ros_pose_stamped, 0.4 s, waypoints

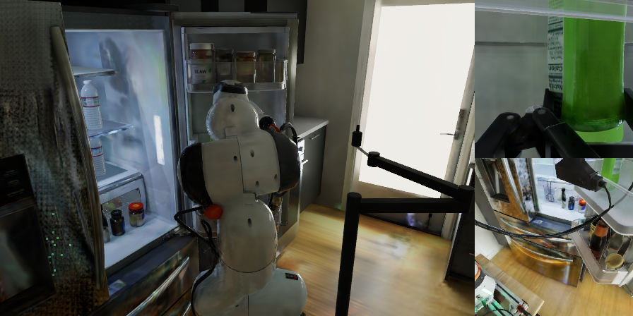R 493 -381 467, 93 -32 -20, 33 94 1, 59. Camera -406 456 789, 65 -68 -34, -72 -69 0
pose: {position: {x: 0.4927, y: -0.3809, z: 0.4672}, orientation: {x: 0.132, y: 0.764, z: -0.103, w: 0.623}}
gripper: {position: 0.0591}

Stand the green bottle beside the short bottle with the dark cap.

pose: {position: {x: 0.3812, y: -0.3103, z: 0.5729}, orientation: {x: 0.106, y: 0.632, z: -0.129, w: 0.757}}
gripper: {position: 0.0194}
